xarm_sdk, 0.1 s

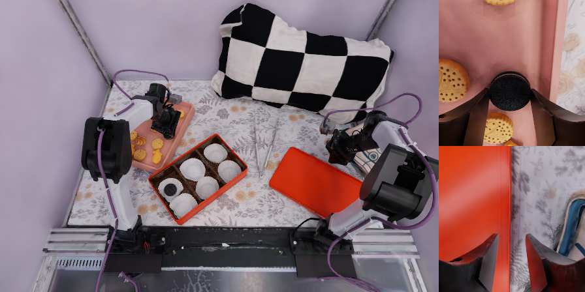R 291 -388 73, 28 42 -86, 84 -54 2, 34. L 427 241 38, 36 -14 -92, -37 -93 0, 45. Camera -123 11 857, 51 2 -86, 1 -100 -2
right.set_servo_cartesian([290.5, -388.1, 73.1, 179.0, -30.2, 57.7])
right.set_gripper_position(325)
left.set_servo_cartesian([426.9, 241.2, 38.5, 179.7, -22.5, -21.3])
left.set_gripper_position(424)

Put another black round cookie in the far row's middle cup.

right.set_servo_cartesian([290.4, -387.8, 73.1, 179.0, -30.2, 57.7])
right.set_gripper_position(320)
left.set_servo_cartesian([426.1, 240.4, 42.3, 179.7, -22.5, -21.4])
left.set_gripper_position(362)
